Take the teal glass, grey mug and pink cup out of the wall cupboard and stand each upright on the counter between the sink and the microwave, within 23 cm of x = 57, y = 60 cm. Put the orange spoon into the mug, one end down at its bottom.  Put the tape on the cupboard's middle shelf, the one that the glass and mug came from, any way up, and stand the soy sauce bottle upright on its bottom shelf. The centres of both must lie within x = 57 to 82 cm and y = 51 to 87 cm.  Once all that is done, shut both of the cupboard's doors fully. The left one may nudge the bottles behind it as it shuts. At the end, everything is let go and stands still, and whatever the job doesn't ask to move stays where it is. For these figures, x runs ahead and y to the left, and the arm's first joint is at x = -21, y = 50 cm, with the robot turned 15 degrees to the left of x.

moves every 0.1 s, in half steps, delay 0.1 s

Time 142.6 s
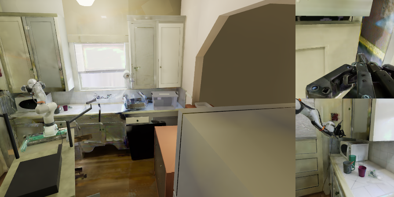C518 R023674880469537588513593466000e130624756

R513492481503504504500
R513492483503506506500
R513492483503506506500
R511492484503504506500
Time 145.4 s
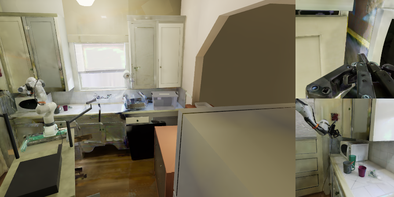C518 R027674863470536588512593466000e137615747

R503498504
R500500502
hold
hold
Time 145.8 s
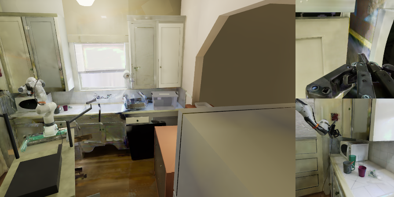C518 R027673863470535589510594466000e137615747

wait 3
R499500506
R498500513
R497500515
R494500520
R490500522
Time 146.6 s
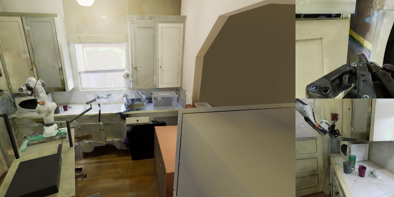C518 R028673864470535589510594466000e137615747

R488502525
R485502527
R481504530
R479506530
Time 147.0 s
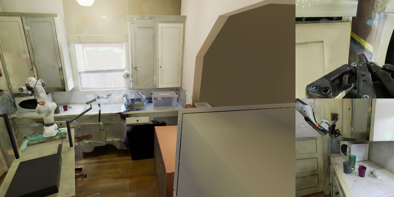C518 R029672866471535589510594467000e137615747

R478506533
R476508533
R476508533
R476508533
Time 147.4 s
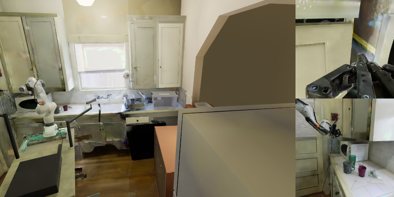C518 R028672868471534589510594467000e136616748

R476508533
R478506533
R478506533
R478506535
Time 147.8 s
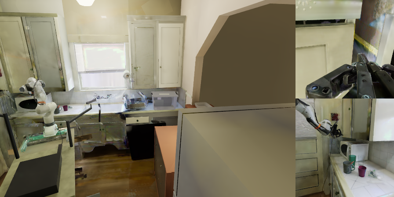C518 R028672870471534589509594467000e135617749

R478506533499496496500
R478508533499496496500
R476508533497496496500
R478508533497494496500
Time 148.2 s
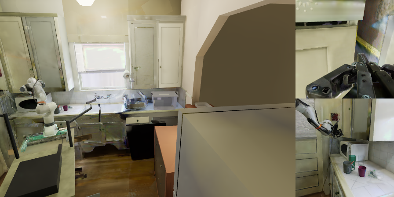C518 R028672873471534590509594467000e134618751

R478508533497494496500
R478508535497494496500
R478508533
R476506533
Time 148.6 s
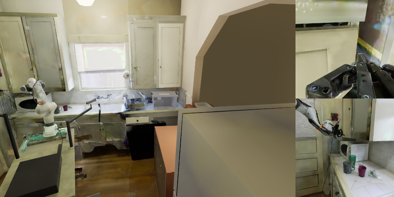C518 R027672876471535589509594467000e132620752

R476506533
R476508533
R478508533
R478508533
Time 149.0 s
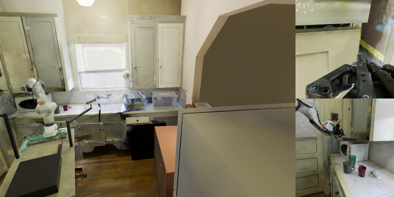C518 R027672879472535589509594467000e131621754

R478508533
R476508533
R476508533
R475508531
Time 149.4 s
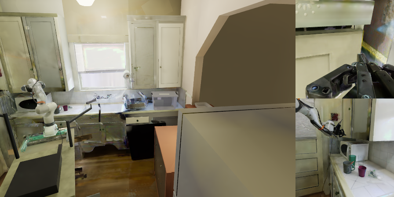C518 R027672881472535589510594466000e130622755

R476508533
R476508533
R475508531
R475508531
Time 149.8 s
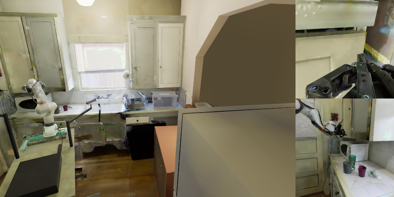C518 R026672884472535589510594467000e129624756

R476508533
R475508531
R475510531
R475510531
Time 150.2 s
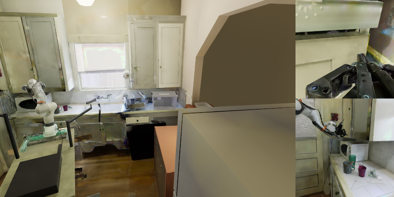C518 R026672886472535589510594467000e128625758

R477510531
R477508531
R478508533
R477508531500494500500
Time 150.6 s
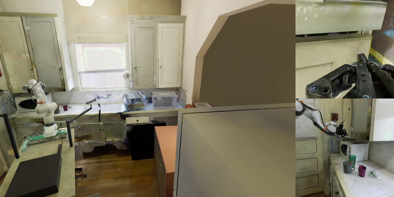C518 R026672889472535589510594467000e128627760

R477508529500494500500
R477510529498494500500
R477510527498494500500
R477508529498494498500
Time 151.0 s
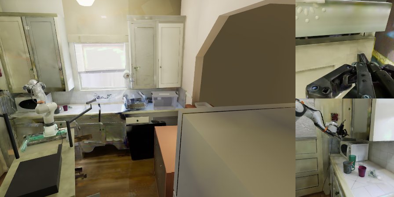C518 R025672891472534590510594467000e127629761

R477508529498494498500
R479508528498494498500
R479510528498494500500
R479510528498494500500
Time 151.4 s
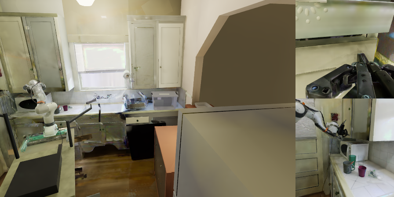C518 R025672893472535590510594467000e126630763

R479510528498494500500
R479510528498494500500
R481508530500494498500
R482508532500494498500
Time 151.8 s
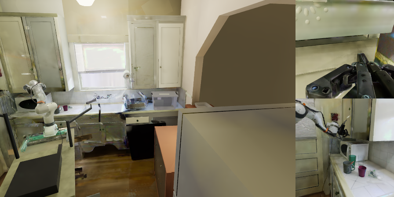C518 R024672894472535589510594467000e126631764

R482508534500494500500
R482508536
R483508538
R483508540
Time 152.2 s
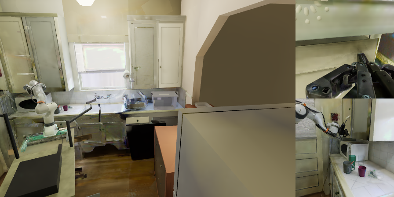C518 R024672895472535589510594467000e126632764

R483508540
R483508540
R483508542
R484508546
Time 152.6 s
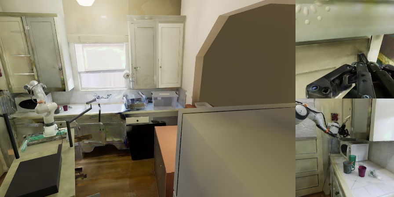C518 R023672896471535589510594466000e125633765

R500500500500500500500
R500500500
hold
hold
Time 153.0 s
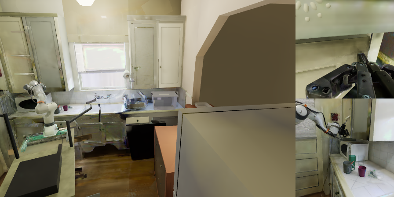C518 R023672896471535589510594466000e125633766

R505500503
R505502505
R505502505
R506502501
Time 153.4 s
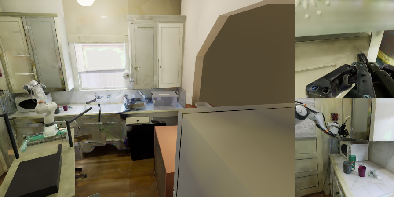C518 R022672896471535589510594466000e125633765

R506502499
R507502495
R506502491
R506500489
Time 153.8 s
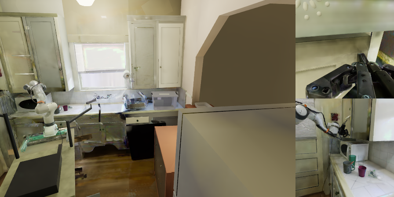C518 R023672896471535589510594467000e125633765

R506500487
R505500485
R503502483
R503502475
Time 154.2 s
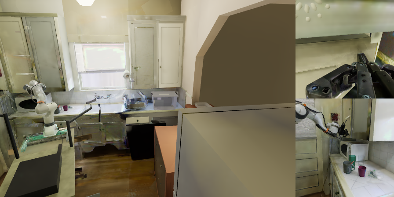C518 R023672895471535589510594467000e126632764

R503504471
R506502448
R511502427
R521500408
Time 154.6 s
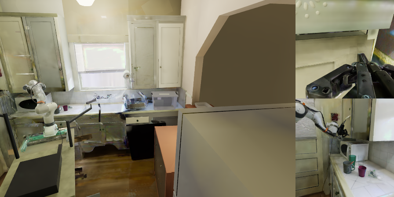C518 R023672891471534589510594467000e127629762

R534496398
R541496396
R547496404
R547498414
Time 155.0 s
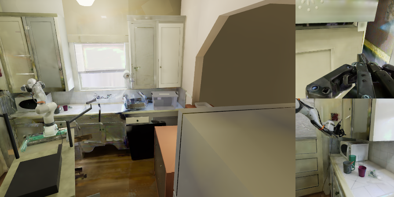C518 R026671879471533590510594468000e131622754

R541500427
R535500438
R527500448
R517500462
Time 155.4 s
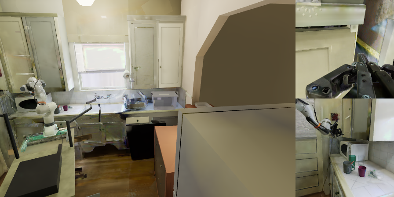C518 R031670870472534589509594467000e137616749

R512500469
R509500472
R509498472
R507496472
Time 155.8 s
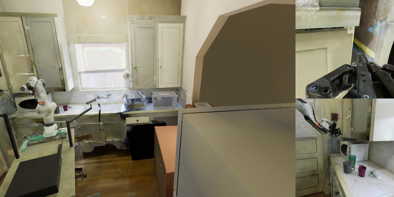C518 R034670867472535589510594466000e140613746

R507496472
R505496473
R502496479
R499496484
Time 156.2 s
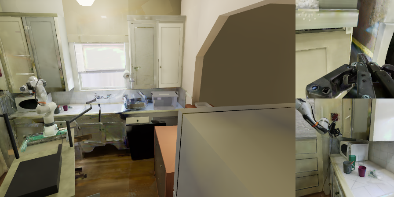C518 R036670864472535589510594466000e142612745

R498496488
R496498489
R494498491
R494498491
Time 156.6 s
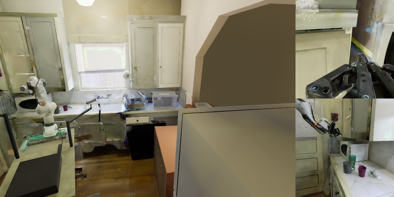C518 R036670863472535589510594466000e143612745

R497498494
R497498496
hold
hold
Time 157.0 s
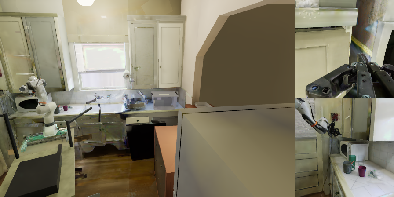C518 R035670863471535589510594466000e143612744

R500500500500500498540
R500500498500500498540
R500500498500500498540
R500500500500500500540
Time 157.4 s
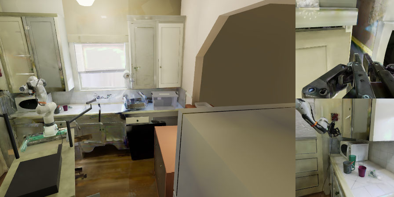C518 R035669862472535589510594466017e143611744

R502500500500500500540
R502500502500500500540
R502500500500500500540
R502500500500498500540
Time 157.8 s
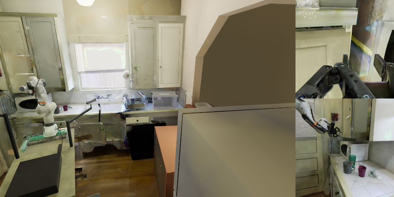C518 R035669862472535589510594466057e143611744

R502500500500498500534
R502500500500498500525
R500500500500500500516
R498502500498500500507
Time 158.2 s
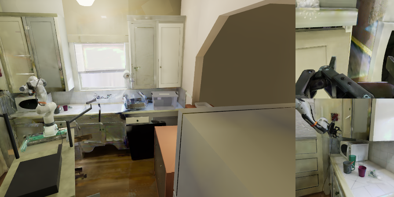C518 R036669862472535589510594466087e144611744

hold
hold
hold
hold
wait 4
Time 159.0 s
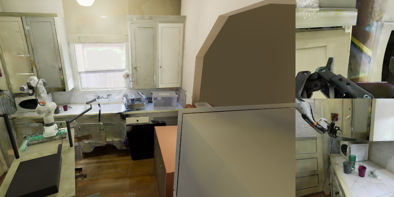C518 R036669862472535589509594466091e144611744

hold
hold
hold
hold
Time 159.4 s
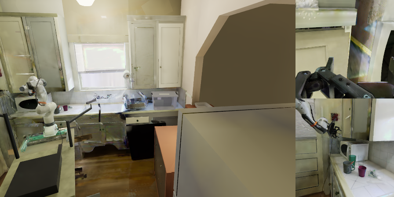C518 R036670862472536589510593466091e144611744

done
